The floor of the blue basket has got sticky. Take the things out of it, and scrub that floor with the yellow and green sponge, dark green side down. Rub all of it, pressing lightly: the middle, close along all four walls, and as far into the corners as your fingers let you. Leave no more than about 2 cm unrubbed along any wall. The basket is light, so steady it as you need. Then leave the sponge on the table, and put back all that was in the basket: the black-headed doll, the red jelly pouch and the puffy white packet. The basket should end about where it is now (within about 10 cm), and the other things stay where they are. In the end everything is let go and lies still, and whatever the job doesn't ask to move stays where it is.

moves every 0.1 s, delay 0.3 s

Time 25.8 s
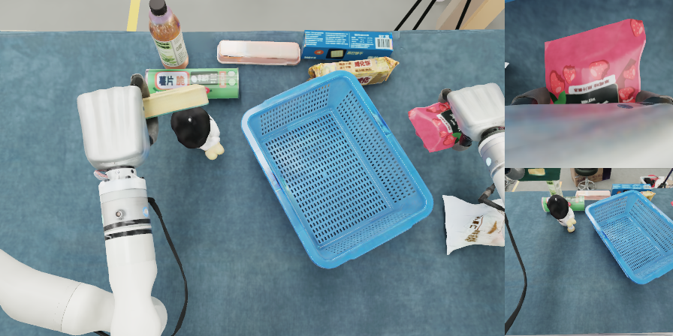C574 R606683320495600505478494597077e614587235 L467639309525575561484441579019e421623245

R515523503498504505490 L528494504506506506490
R521530500497504504490 L537492504507509507490
R515528501498503502490 L537497502508509508490
R510528500498501500490 L537503501509510510490
R504520501 L528505499507508507490
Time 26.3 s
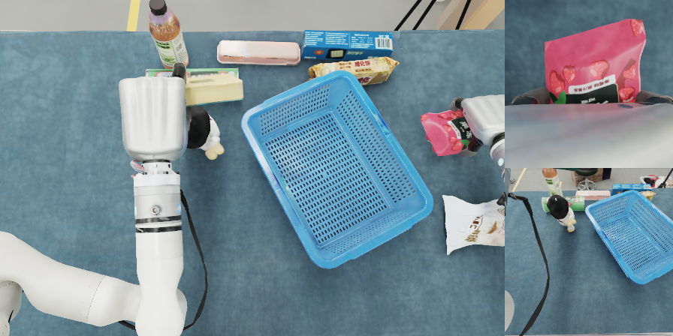C574 R616694320486599501486497599077e612596234 L481634312525571565499433574019e428624248

R502515501 L525509497507508507490
R500513503 L529515496509510510490
R499509502 L523512496506507507490e514498505
R498502502 L519513496505506506490e515499503
R499499502 L519516496507507507490
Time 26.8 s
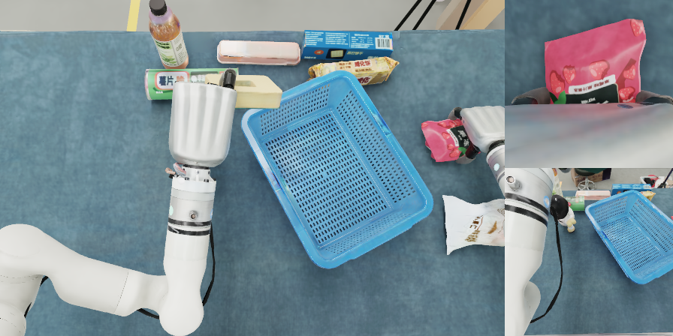C574 R620706320484599499489499599077e607607236 L496636313525565572520424562019e434624250

L520517495506508508490
L513509496503505504490
L510507496503503503490
L511508496504504504490
L512509496503504504490
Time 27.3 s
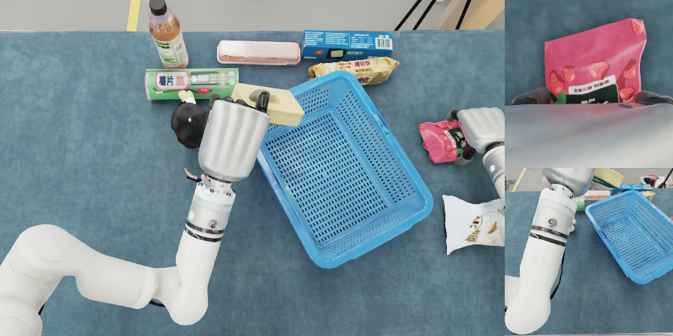C574 R620708320484599499488499599077e605609237 L505644311526560576536421550019e440625250

L509507497502503503490
L508506497502503502490
L507506497502503502490e509500501
L508506497502503502490e509499501
L507505497502502502490
